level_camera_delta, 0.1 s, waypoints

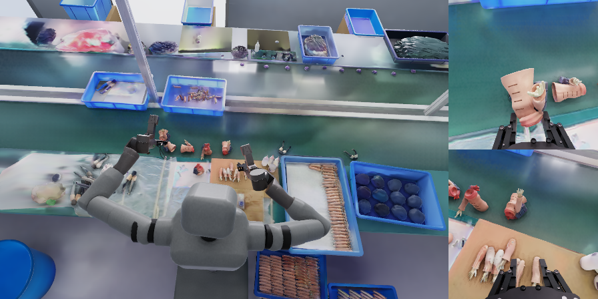R 130 1203 592, -20 72 66, 95 -1 30, 32. L -327 1217 730, 17 82 54, 98 -8 -18, 38. Camera 1328, 2 87 49, 100 -2 0

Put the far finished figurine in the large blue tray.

R492499507503494501501 L520505494503505498462
